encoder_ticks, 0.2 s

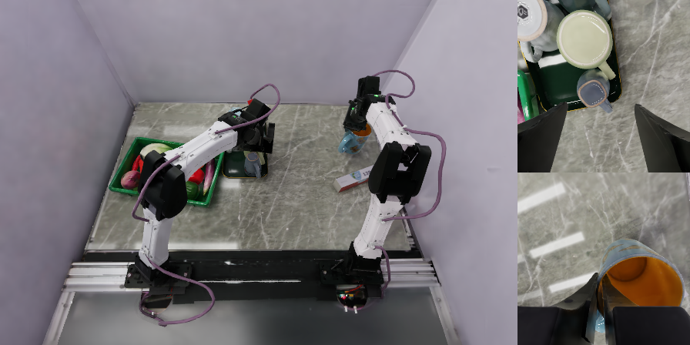R joints -5 119 105 -43 6 14, 504 -363 150, 54 -15 -83, -33 -94 -5, 7. L joints -40 120 108 -46 -12 -26, 408 -1 150, 54 -18 -82, -20 -98 8, 88. Camera -124 9 863, 51 -3 -86, -2 -100 2
1992,3397,3246,1556,2114,2202,7,1596,3418,3279,1530,1913,1757,88

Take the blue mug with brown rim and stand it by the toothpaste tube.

1986,3404,3223,1600,2130,2210,0,1588,3445,3281,1498,1876,1770,88
